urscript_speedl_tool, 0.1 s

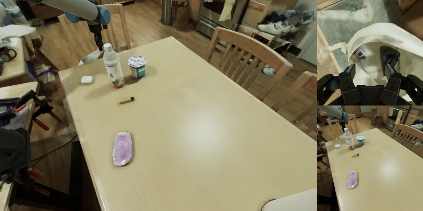R -394 561 977, -1 100 0, 17 0 -98, 58. Camera 530, 0 78 63, 100 0 0

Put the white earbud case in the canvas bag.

speedl(in_tool([0.000, 0.001, -0.017, 0.00, 0.00, 0.00]), a=5)
rq_move(78)
